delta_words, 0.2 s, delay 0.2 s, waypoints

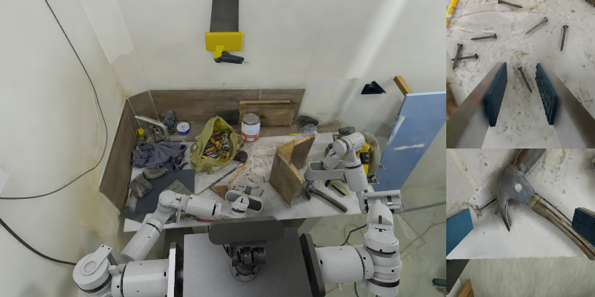R 437 1111 537, 0 100 -2, 100 0 5, 94. L 103 1152 498, 18 85 50, 94 0 -35, 27. Camera 1203, -1 83 56, 100 2 0

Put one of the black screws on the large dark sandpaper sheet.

L right 2 down 5 tipaway 0 close 1
